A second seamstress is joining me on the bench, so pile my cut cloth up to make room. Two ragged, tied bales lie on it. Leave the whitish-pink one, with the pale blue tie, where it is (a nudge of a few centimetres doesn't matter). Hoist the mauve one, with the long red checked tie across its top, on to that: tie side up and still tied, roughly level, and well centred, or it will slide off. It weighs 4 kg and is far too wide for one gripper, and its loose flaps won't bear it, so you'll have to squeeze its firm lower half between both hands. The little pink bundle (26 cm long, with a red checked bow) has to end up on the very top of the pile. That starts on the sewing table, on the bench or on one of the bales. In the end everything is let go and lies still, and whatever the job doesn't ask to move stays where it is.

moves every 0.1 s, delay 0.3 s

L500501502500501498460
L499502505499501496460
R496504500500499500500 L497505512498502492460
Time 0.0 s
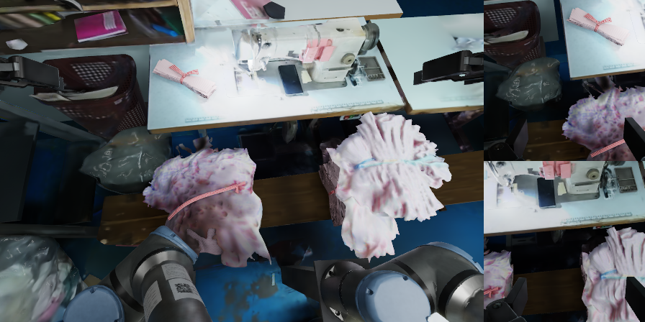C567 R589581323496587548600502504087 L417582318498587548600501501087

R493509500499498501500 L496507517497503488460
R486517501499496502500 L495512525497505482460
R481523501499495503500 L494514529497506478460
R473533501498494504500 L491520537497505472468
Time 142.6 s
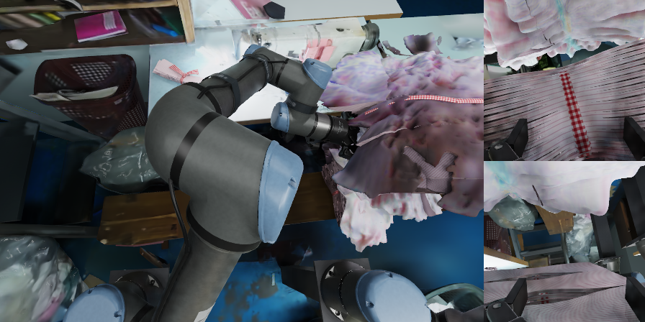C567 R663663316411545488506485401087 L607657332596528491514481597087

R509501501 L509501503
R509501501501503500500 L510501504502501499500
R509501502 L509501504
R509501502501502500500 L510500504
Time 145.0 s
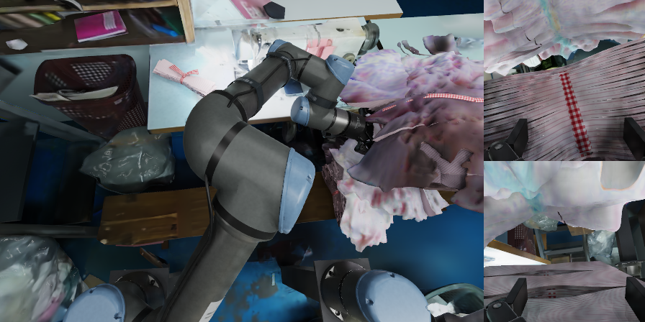C567 R677666320411546502494491401087 L622660337595528488518478596087

R502500500 L504499502
R502500500 L503500502
R502499500 L503500502
R503500500 L504500502
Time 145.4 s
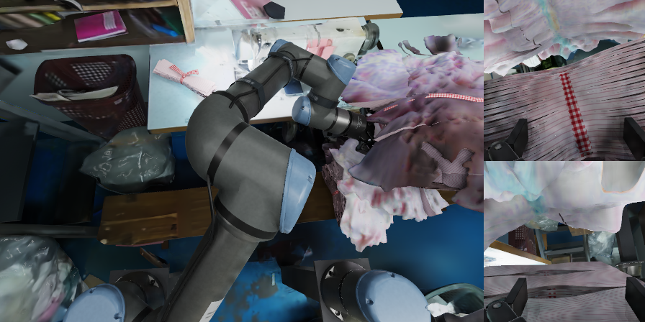C567 R678666320411546502493492401087 L623660337595528488519478596087

R503500500 L504500502
L503500502
R501500500500501500500 L503499502
R502500500 L503500502
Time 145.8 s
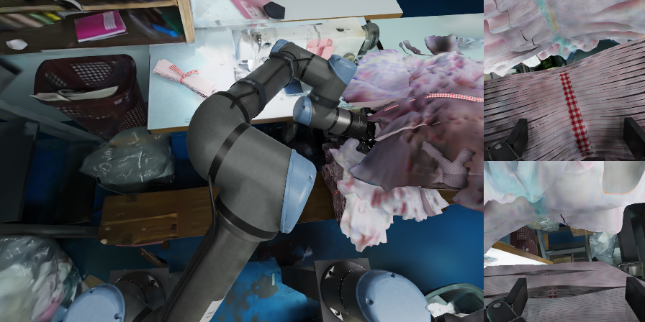C567 R679666320411546503493492401087 L624660337595528488519478596087

L503499502
L502499502
hold
hold
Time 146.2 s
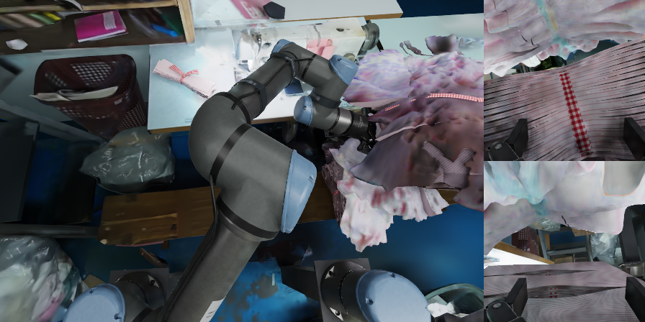C567 R680666320411546504492492401087 L624661338595528488519478596087

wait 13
R500500500
R500501500501500500500 L501500501
R501502501 L502501501
R501502501501501499500 L502501502
R502502502 L502501502
R502502502501502499500 L502501502
R503502502 L502501502
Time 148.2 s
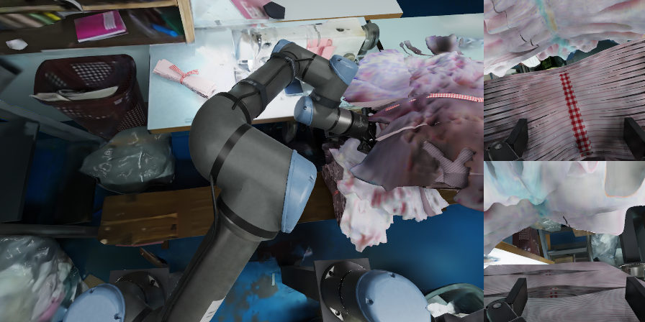C567 R680667321411546504492493401087 L625661338595528488518478596087

R503504502502502499500 L502502501502499500500
R503504502 L502502502
R503504503502501500500 L502502502
R502503503502501500500 L502499502
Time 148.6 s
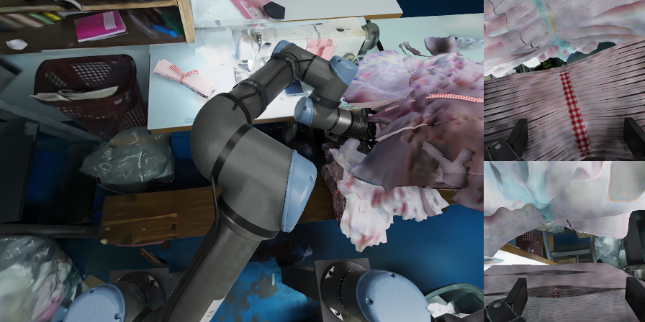C567 R681668321412547506490494401087 L625662338595528488518478596087

R502504502 L502501502501499501500
R502505502502501499500 L502501502
R503504502 L502502502
R503504502502501499500 L502502502502499501500
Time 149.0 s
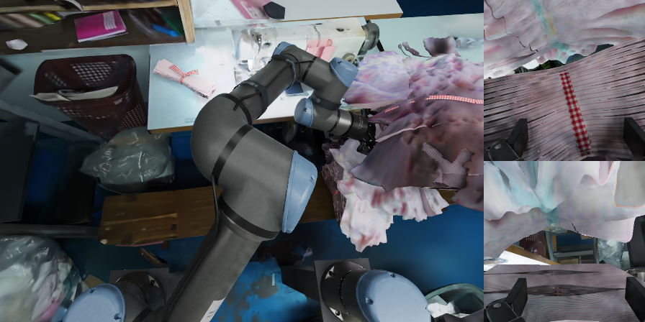C567 R682669323412547509488496401087 L625663338595528489518478596087

R503504502502502500500 L502501502
R502505502 L502501502
R503504502502501500500 L502500502502500501500
R503506501 L502501502
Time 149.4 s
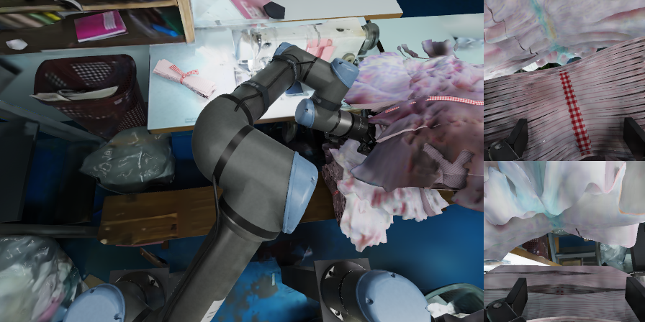C567 R683671323413548510487498401087 L626664338595530490517478596087

R503505502502501499500 L502500502502499502500
R503505503 L502501502
R502505502 L502500502501499502500
R502504502501501500500 L502499502
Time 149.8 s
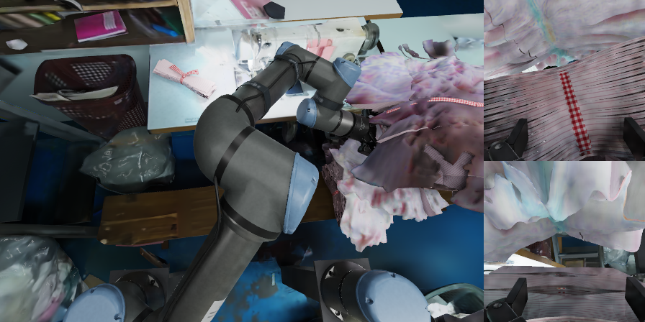C567 R683673324413548512486501401087 L626665338594532490517477596087

R502505501 L502500501502499502500
R502504501 L501500501
R502504500 L501500501
R501503501 L501498502
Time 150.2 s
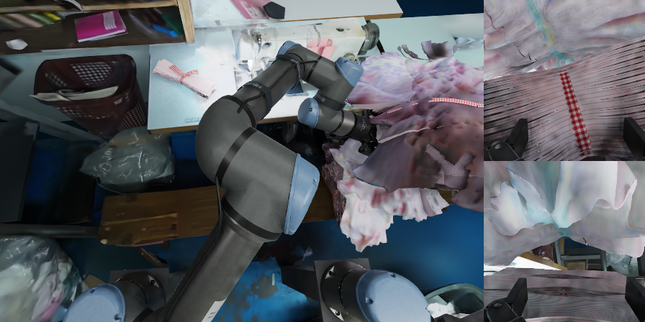C567 R684675325413548514485502401087 L626665338594534491517477596087

R501503501 L502498502
R501503500 L502499502501500501500
R501504500 L502500501
R501503500
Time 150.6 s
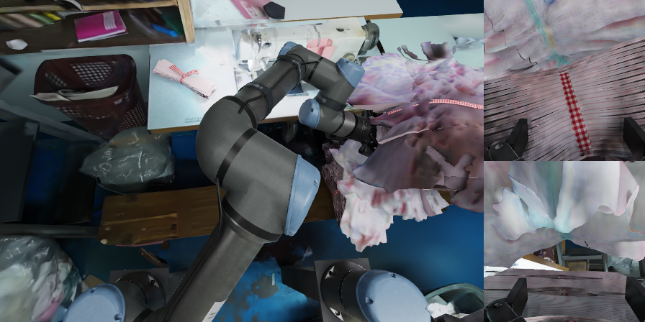C567 R685676325413548515485502401087 L626666338593535492517476596087

R501503500501500500500 L501502500501499501500
R501502500 L501502500
R501502500 L500502501
R501502500 L501500501
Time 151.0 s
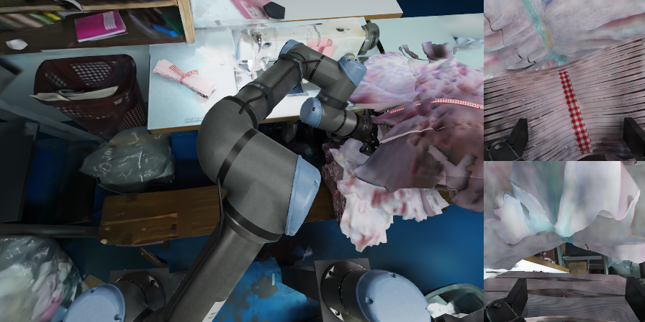C567 R685677325413548515484502401087 L627665339593536492517476596087

R501503500 L501500501501500501500
R501503501
hold
hold
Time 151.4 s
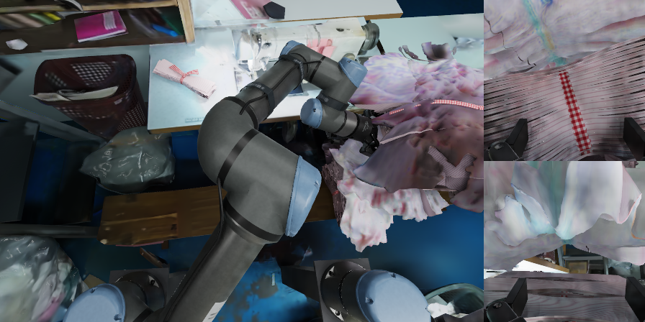C567 R685678326413548515484503401087 L627666339593537493517476596087

R501501500 L500502500500500501500
R501502500
R501503500 L501502500
R501502500
hold
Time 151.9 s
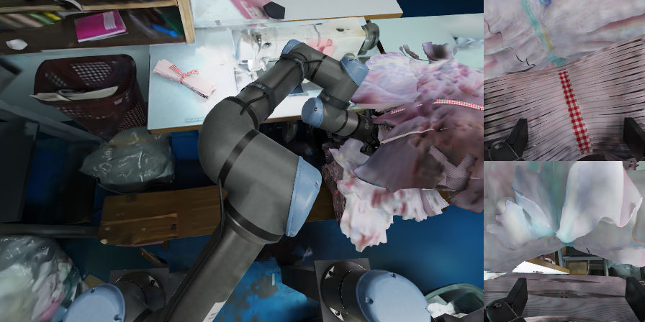C567 R685679326413548515484503401087 L627666339592538493517475595087

L500499499500500501500
hold
hold
hold
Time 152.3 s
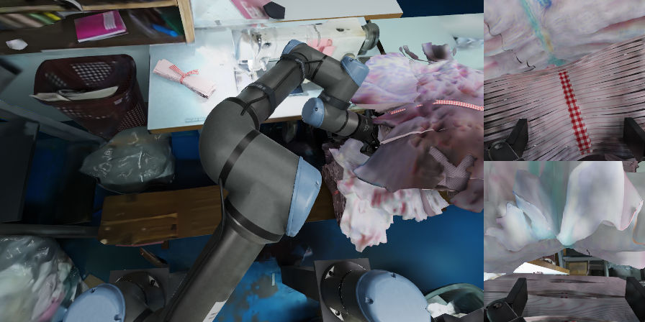C567 R686679326413548515484503401087 L627666339592538493517475595087

hold
L500501500
hold
R500501500
hold
R500502501501501500500 L500501500
R500503501 L500501500
R500504501 L500502500500500501500
R500503500 L499502501
R500503500 L499502500
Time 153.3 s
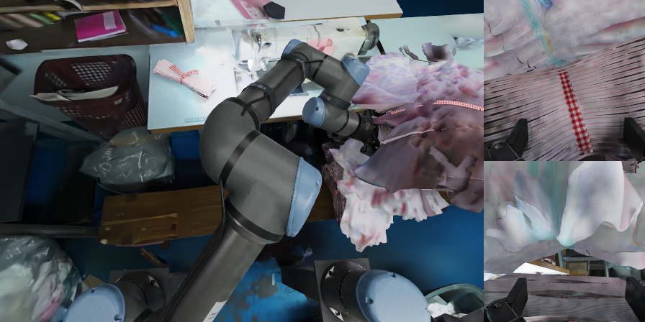C567 R686680326413548516484504401087 L627666339592539493517475595087

R500503500 L499502500
R500503500 L499503500500500501500
R500503500 L499502500
R500503500501501500500 L499502501
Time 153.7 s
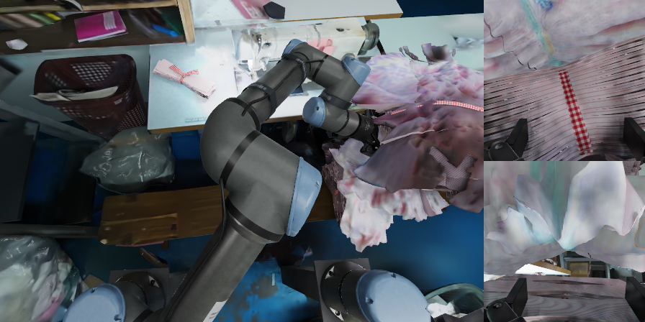C567 R686681326414548516484504401087 L627667339592539493518475595087

R500503500 L500503500
R500503500 L500503500500499501500
R500502500 L499502500
R500503500 L499502500
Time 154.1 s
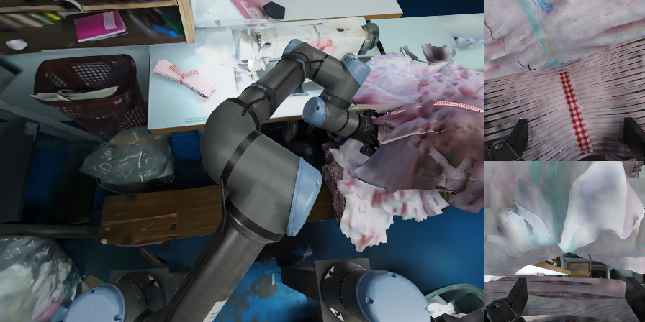C567 R686682326414548517483505402087 L627667339591540493518475595087

R500503500 L500500500
R500503501500501501500
R500503501 L500500501501500501500
R500502500
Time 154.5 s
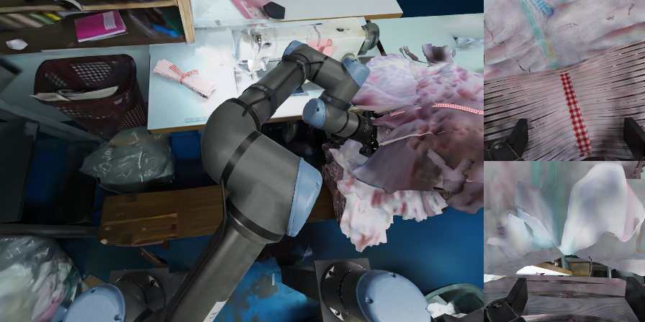C567 R686682326414547517483505402087 L627669339591541494517475595087

R500502500 L499501501
hold
hold
hold
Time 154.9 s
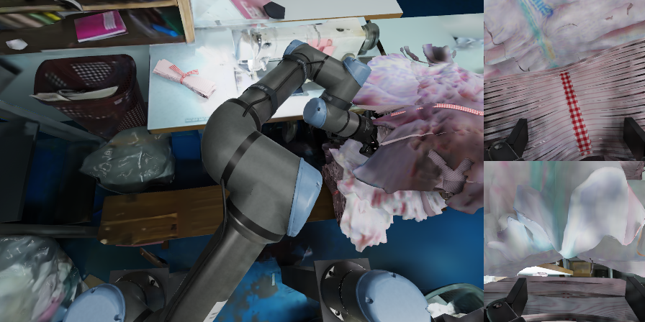C567 R686683326413547518482505402087 L627668339591541494518475595087

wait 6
R500501500 L500500500
L500501500
R500502500501500500500
R500502500 L501502500
R500503501 L501502500
R501503501 L500503500
R501503501501500500500 L500504500
R501503501 L500505500501500500500
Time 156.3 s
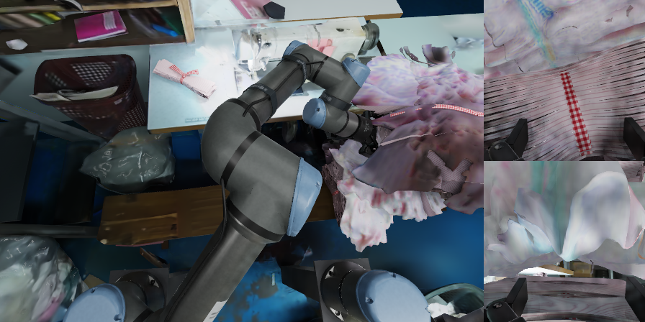C567 R686684326413547518482506402087 L627669339591542494518475595087

L501504500
R500502500501500501500 L500504500
R500502500 L501503500
L501503500
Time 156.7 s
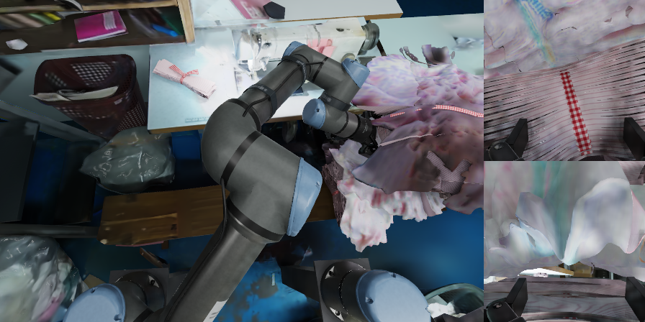C567 R686685327413546519482506402087 L627670339591542495517474595087

R501501501 L501504500
R501501501 L500504500
L500504500
R501502500501500500500 L500504500501500500500
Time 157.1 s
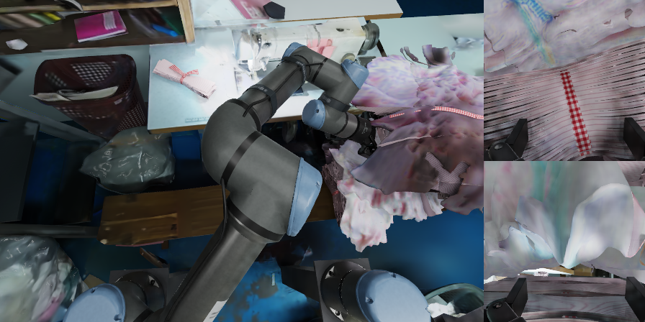C567 R686686327413545519482507402087 L627671339591542495517474595087

R501502501 L500504500
R501502501 L500504500
R501501501 L501502499
R501502501501500500500 L501503499
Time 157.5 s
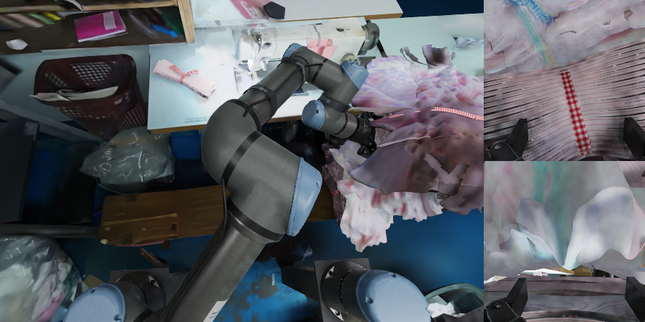C567 R686687327413545519482507402087 L627671339591542495517473595087

L501503500
L500503500
L500502500
R500500500
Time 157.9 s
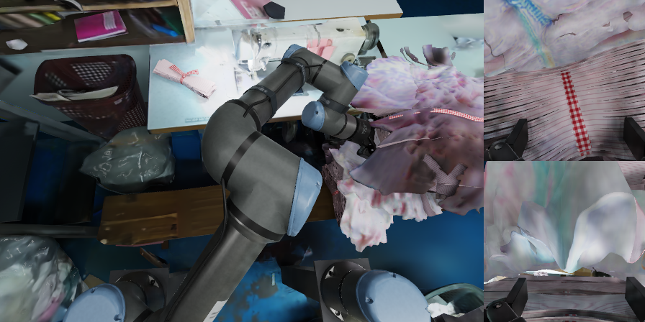C567 R686687327413545520482508402087 L627672339591542495517473595087

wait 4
L500501500
hold
R500501500 L500501500
L500501500
R501501500 L500502500
R501502499 L500503500
R501502499 L499504500
R501502499 L499505500
R501502499 L499506499
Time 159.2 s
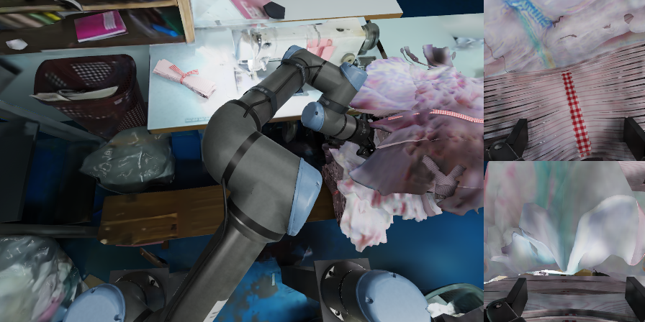C567 R687688327413545520482508402087 L627673339591542495517473595087

R501503499 L499506499
R501502499 L499505499
R501502499 L499505499
R501502499 L500505499
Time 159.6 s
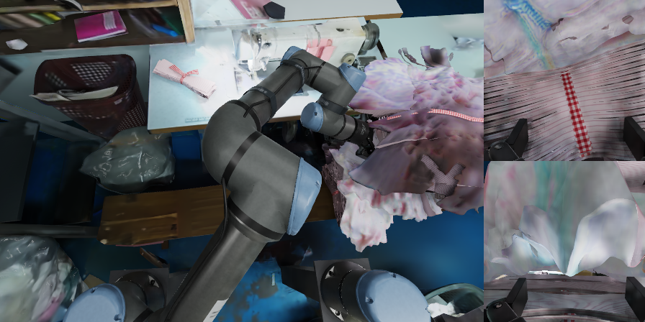C567 R687688327413545520482509402087 L627674340591541495517472595087

R501502499 L500505499
R501502500 L500505499
R501502500 L499505499
L499505499
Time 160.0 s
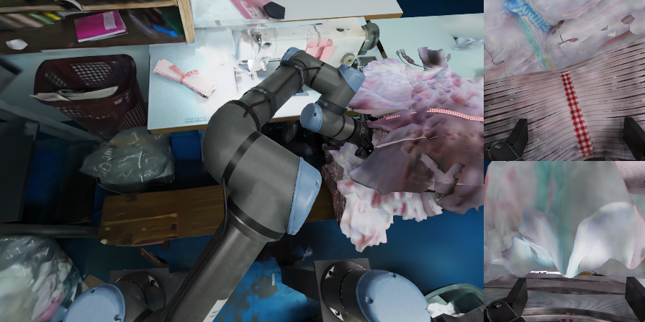C567 R687688327413545520482509402087 L627675340591541495517472595087

L499505499
R501501500 L500505499
R501502500 L500505499
R501502500 L499505499
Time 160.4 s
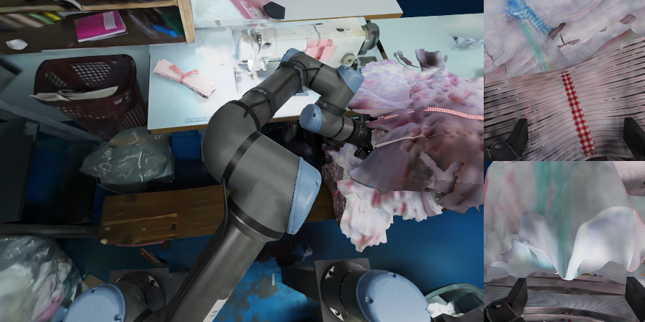C567 R687689327413545520482508402087 L627675340591541495517473595087

L499504499
L499504499
R500501499 L500503499
R501501499 L500503499
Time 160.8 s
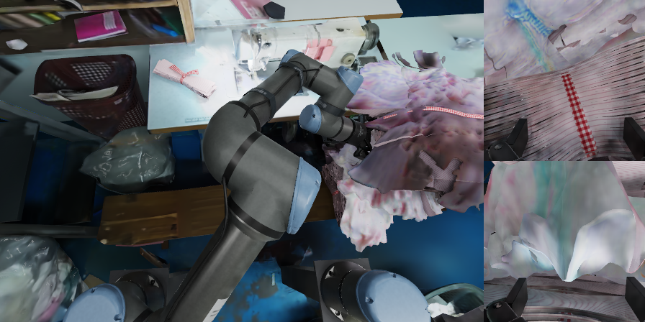C567 R687689327413545520482508402087 L627676340591541495517473595087

L500503499
L500502499
L500502499
hold
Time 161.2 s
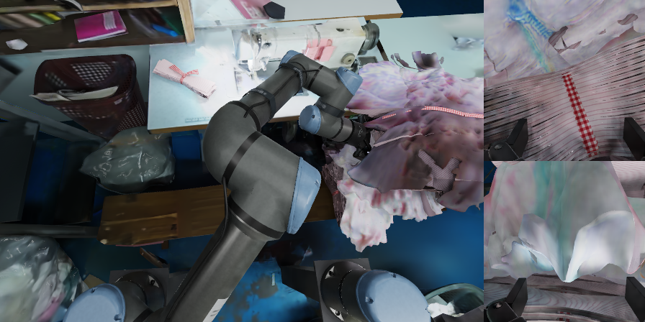C567 R688690327413545520482508402087 L626677340591541495517472595087

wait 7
R500499501500501501500 L500499500
L500498500
R499497501 L500497500
R499496501500502500500 L500495500
R499495501500503500500 L500493501
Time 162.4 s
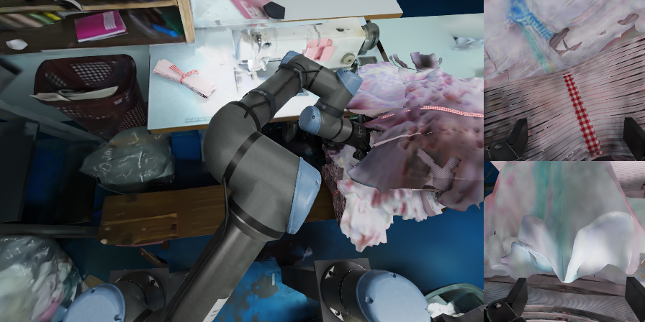C567 R688690327413545520481508402087 L626678339591542495517473595087

R499493501500504500500 L500492501
R499492501500504500500 L501490501
R499491502500504500500 L501489501
R499492502 L501487502
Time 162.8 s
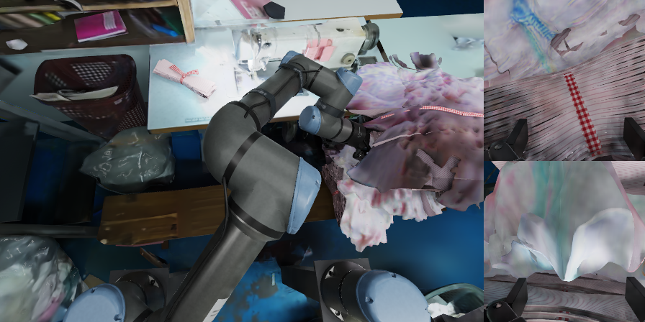C567 R687689327413544522479508403087 L626678339591542495517473595087

R499492502 L501486502
R500492501 L501486502
R500491502 L502486502
R500491502 L502486502
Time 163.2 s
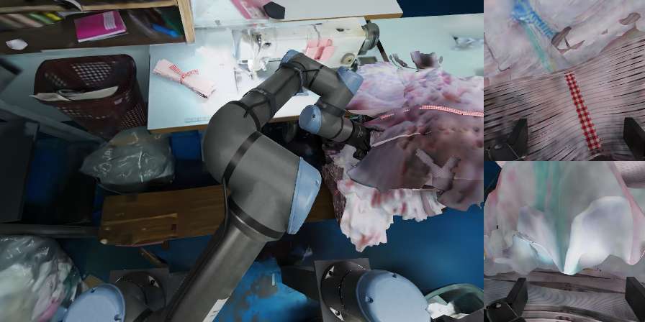C567 R687687327414544525475507403087 L626677339590542495518474595087

R500491502 L502485502
R500491501 L501485502
R500491501 L501485502
R500491502 L502486502
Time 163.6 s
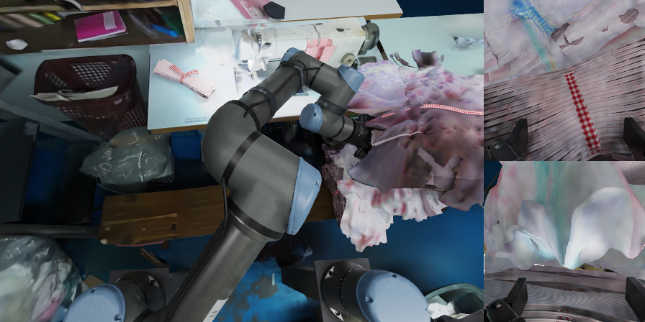C567 R687686327414544526475507403087 L626675339590543495518474595087

R500491502 L502487502
R500492502 L502488502
R500493501 L501488502
R500495501 L501489502
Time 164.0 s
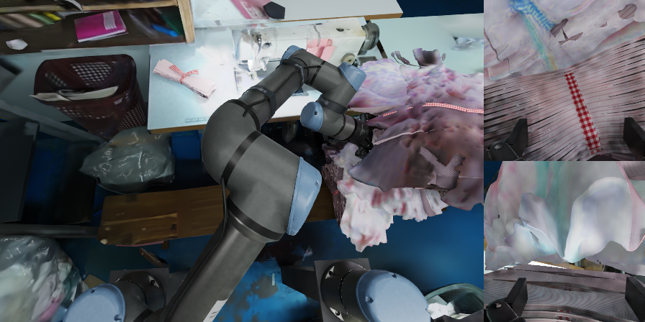C567 R687684327414544526475507403087 L626673339590543495518474595087

R500495501 L501490502
R500496502 L502491502
R500496502 L502491502
R500496502 L502491502
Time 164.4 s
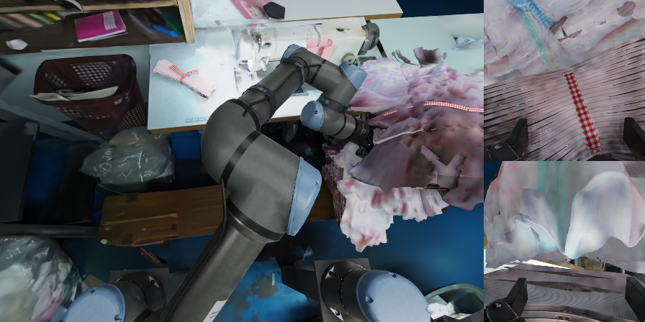C567 R687683327414544526475507403087 L626672339590543495518474595087

R500496501 L501491502
R500496501 L501491502
R500496501 L501491502
R500496501 L501491502
R500496501 L501491502
R500496501 L501491502
R500496501 L501491502
R500496501 L501491502
R500496501 L501491502
R500496501 L501491502
R500496501 L501491502
R500496501 L501491501
R500496501 L502491501
R500496500 L502491500
R501496499 L502492499
R501496498 L502492498
R501496497 L503492497
R502496496 L503492497
R502496495 L503492496
R502496495 L503492495
R502496495 L503491495
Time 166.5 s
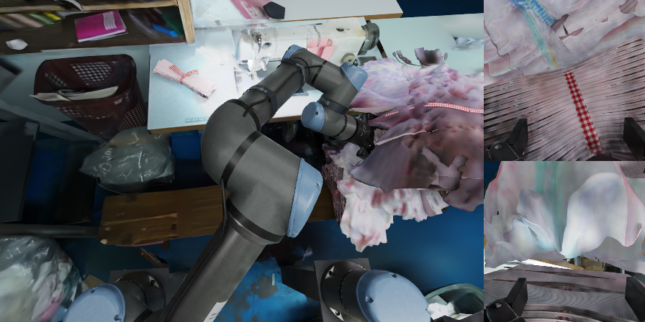C567 R687683326414544526475507403087 L626672338590542495518474595087

R502496495 L503491495
R502496495 L503491495
R502496495 L503492495
R502496494 L503492495
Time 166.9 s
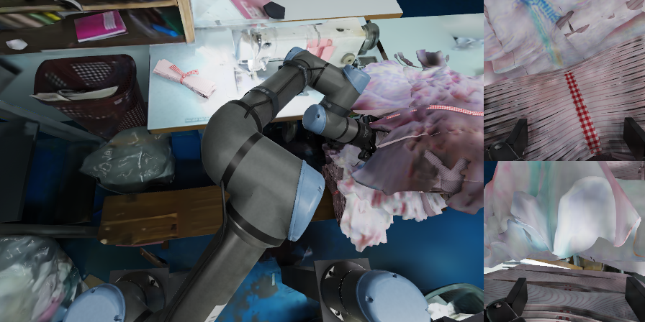C567 R688683324414544526475507403087 L627672336590542495518474595087

R502496494 L503492495
R501497495 L503492496
R501497495 L503492496
R501496497 L503492498
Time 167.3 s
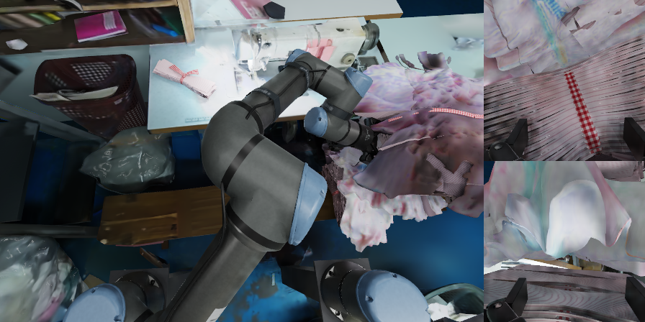C567 R689683322414544526475507403087 L628672333590542495518474595087

R501496497 L503492498
R501496497 L503492498
R501496497 L503492498
R501496497 L502491498
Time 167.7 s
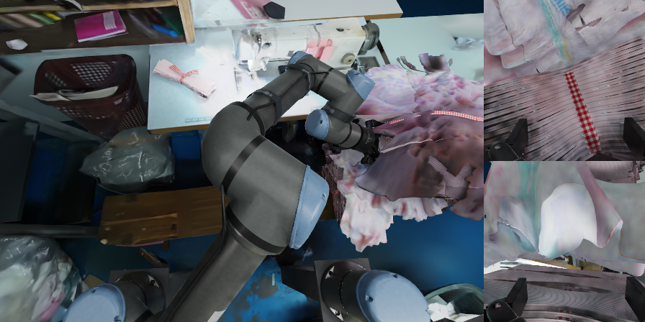C567 R689683320414544526475507403087 L628672332590542495518474595087

R501496498 L502491499
R501496497 L502492498
R501496498 L503492499
R500496499 L502492500
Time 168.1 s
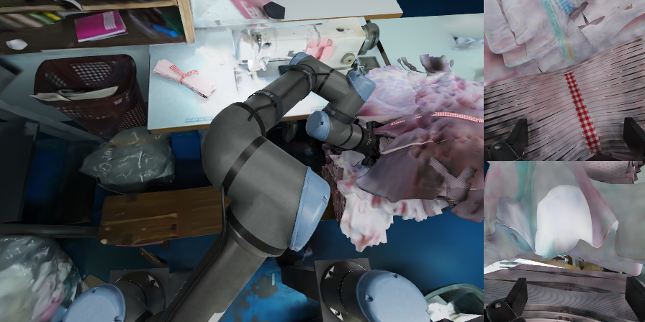C567 R690683319414544526475507403087 L629672330590543495518474595087

R500496499 L502492500
R500496499 L502492499
R501497498 L502492499
R501497498 L502492499
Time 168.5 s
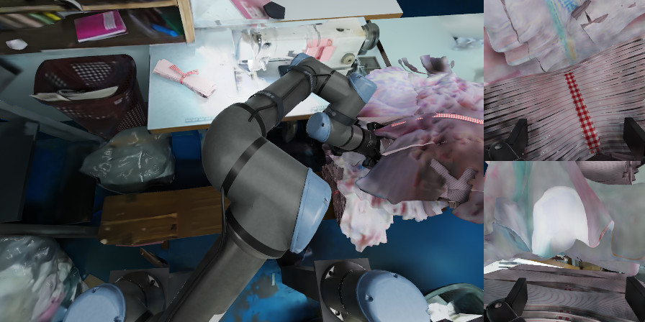C567 R690683318414544526475507403087 L629672330590542495518474595087

R501496498 L502491499
R501496498 L502491499
R501496498 L502491499
R501497499 L503492499
